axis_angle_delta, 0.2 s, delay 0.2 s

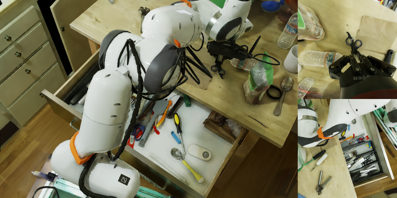R 643 -244 40, 0 0 -100, -4 100 0, 21. Camera -185 -219 1032, 48 17 -86, 33 -94 0

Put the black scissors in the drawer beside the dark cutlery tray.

position: 0.0 0.0 0.2; rotation: -0.45 0.46 -0.77 0.5; gripper: 0.0
